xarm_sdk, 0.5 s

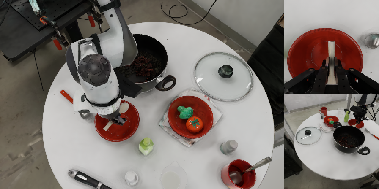R 615 -214 61, -4 1 -100, -99 -10 3, 12. Camera 878 -336 774, -32 34 -89, 74 68 -1
arm.set_servo_cartesian([614.9, -214.1, 61.4, 178.0, 1.0, -84.6])
arm.set_gripper_position(114)

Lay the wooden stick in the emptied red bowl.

arm.set_servo_cartesian([627.6, -223.6, 48.5, 179.4, 0.5, -84.0])
arm.set_gripper_position(0)
